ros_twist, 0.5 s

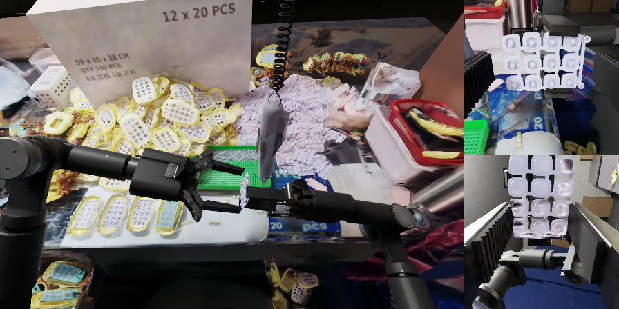R 430 -44 215, 0 97 25, 4 25 -97, 42. L 444 -30 219, -6 -96 -26, -100 6 1, 73. Camera 262 -34 597, 57 5 -82, 4 -100 -4

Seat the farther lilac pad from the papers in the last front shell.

right_twist: {linear: {x: 0.000, y: 0.000, z: 0.000}, angular: {x: 0.00, y: 0.00, z: 0.00}}
right_gripper: {position: 0.032}
left_twist: {linear: {x: 0.000, y: 0.000, z: 0.001}, angular: {x: -0.01, y: 0.00, z: 0.01}}
left_gripper: {position: 0.068}
